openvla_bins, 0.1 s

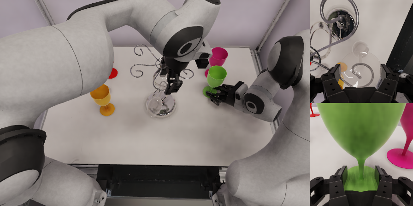R 296 -66 1097, -64 -35 69, 71 -61 35, 47. L 37 -70 737, -24 51 82, 20 86 -48, 66. Camera 947, -1 -50 -87

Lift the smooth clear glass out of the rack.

128 128 128 128 128 128 140 128 128 128 128 128 128 79
